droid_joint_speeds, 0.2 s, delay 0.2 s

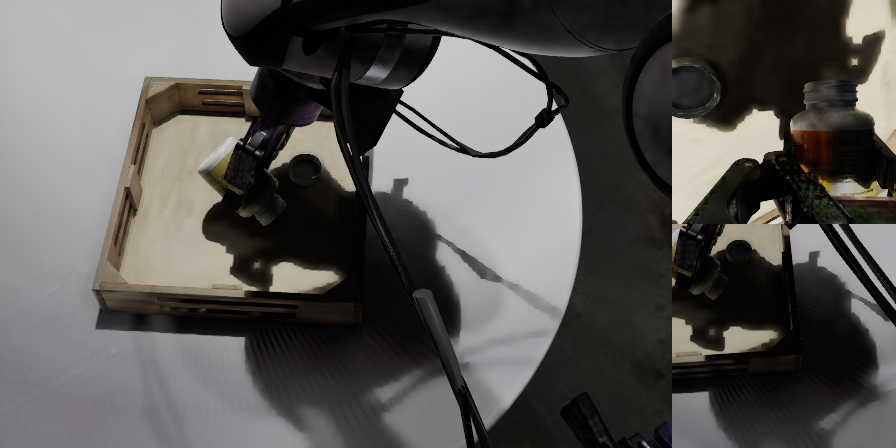R joints -20 43 21 -97 21 133 -52, 671 74 61, 0 48 -88, -56 73 40, 55. Camera 160 278 806, 47 -30 -83, -54 -84 0

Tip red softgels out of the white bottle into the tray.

[-0.25, 0.02, 0.22, -0.18, 0.24, 0.18, -0.47, 0.83]
